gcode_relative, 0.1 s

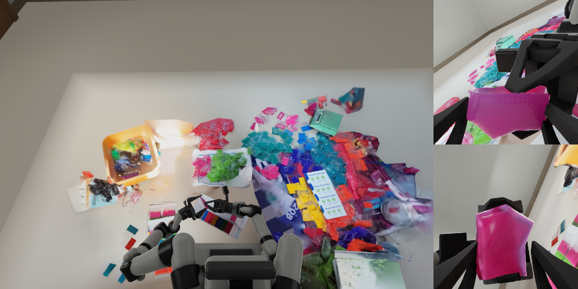R 378 121 200, 10 97 24, 31 20 -93, 50. L 386 134 208, 53 -85 0, -75 -47 -48, 66. Camera -89 49 1465, 55 1 -83, 0 -100 -2

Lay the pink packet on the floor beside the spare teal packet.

T1 G91 G1 X0.0 Y0.0 Z0.0 A0.0 B0.0 C0.0 S67.4
T2 G91 G1 X-0.2 Y0.4 Z-0.2 A0.0 B0.0 C0.0 S62.1
